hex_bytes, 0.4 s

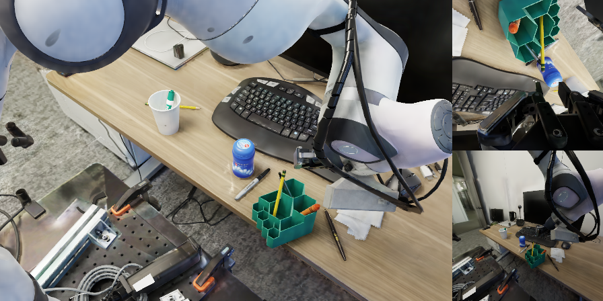R 155 621 547, -36 78 51, -93 -31 -18, 30. Camera 817, -1 73 69, 100 1 0

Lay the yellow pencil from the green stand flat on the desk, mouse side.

830802947803807817A9F
